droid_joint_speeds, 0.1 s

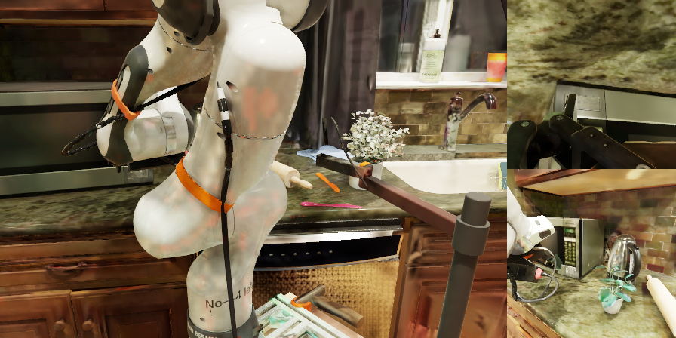R joints -8 -29 -4 -168 -3 181 3, 470 -87 120, 65 -11 -75, 19 98 3, 87. Camera -439 325 435, 70 -64 -32, -68 -73 0

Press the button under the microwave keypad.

[0.02, 0.11, -0.09, 0.03, -0.02, 0.21, -0.06, 0.01]
